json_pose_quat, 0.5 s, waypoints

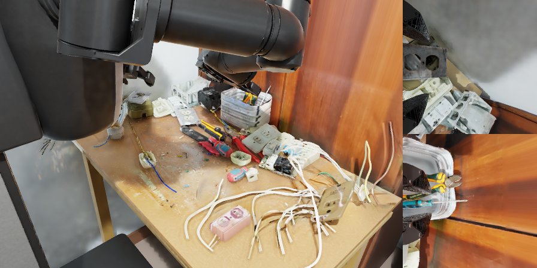R 577 3 137, 76 3 -65, 5 -100 1, 32. L 347 334 115, 55 43 -72, 62 -78 0, 82. Camera -183 -643 595, 54 65 -53, 77 -64 0
{"right": {"position": [0.577, 0.003, 0.137], "rotation": [0.004, -0.908, -0.023, -0.417], "gripper": 0.032}, "left": {"position": [0.347, 0.334, 0.115], "rotation": [0.122, -0.876, -0.305, -0.354], "gripper": 0.082}}

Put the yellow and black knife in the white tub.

{"right": {"position": [0.549, 0.011, 0.169], "rotation": [0.035, -0.913, -0.089, -0.397], "gripper": 0.040}, "left": {"position": [0.347, 0.319, 0.137], "rotation": [0.120, -0.874, -0.290, -0.371]}}
